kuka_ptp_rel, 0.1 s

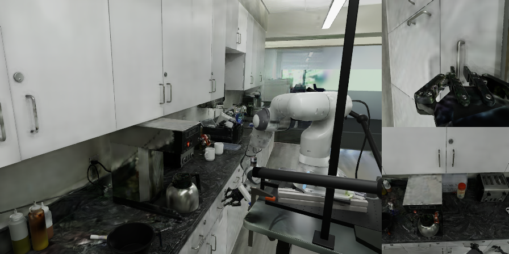R joints -45 97 2 -70 97 132 -63, 507 -274 -129, 71 37 -60, 62 9 78, 27. Camera -89 1089 699, 52 -83 -22, -85 -53 0

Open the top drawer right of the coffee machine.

PTP_REL {A1 -0.03, A2 0.15, A3 -0.01, A4 0.18, A5 0.00, A6 -0.04, A7 -0.10}
GRIP(23.9)
